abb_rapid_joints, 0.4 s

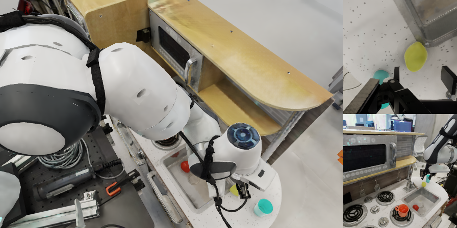R joints -21 62 -4 -88 4 163 1, 658 -293 147, 18 -9 -98, 45 89 0, 62. Camera 329 -398 912, 30 51 -81, 86 -51 0
MoveAbsJ [-20.5,61.8,-3.7,-88.5,4.1,162.7,1.2], vmax, fine, tool0;
g_MoveTo 61.9;

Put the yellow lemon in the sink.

MoveAbsJ [-20.8,62.1,-3.4,-87.9,4.0,162.7,1.3], vmax, fine, tool0;
g_MoveTo 62.0;
